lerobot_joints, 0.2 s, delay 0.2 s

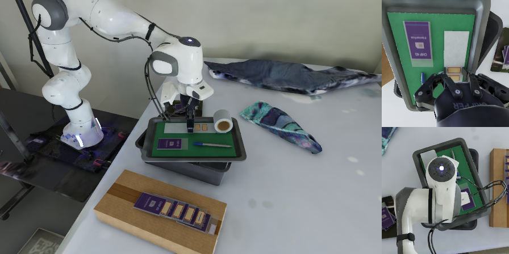R joints 7 6 -8 -116 1 123 -21, 577 -3 136, 0 0 -100, -33 94 0, 50. Camera 805 -671 714, -25 73 -64, 95 32 0
{"j1.pos": 7.5, "j2.pos": 5.7, "j3.pos": -7.9, "j4.pos": -115.8, "j5.pos": 0.9, "j6.pos": 122.5, "j7.pos": -21.4, "grip.pos": 57}

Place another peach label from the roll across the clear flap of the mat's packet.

{"j1.pos": 7.5, "j2.pos": 5.1, "j3.pos": -7.9, "j4.pos": -115.1, "j5.pos": 0.7, "j6.pos": 121.3, "j7.pos": -21.3, "grip.pos": 23}
